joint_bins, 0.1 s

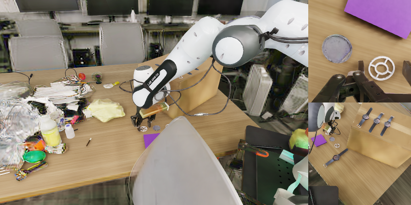R joints -9 69 -4 -75 5 144 18, 679 -148 15, 0 2 -100, 52 86 2, 54. Camera 309 544 700, 35 -76 -55, -90 -43 3

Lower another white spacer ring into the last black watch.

128 128 128 128 128 128 128 170
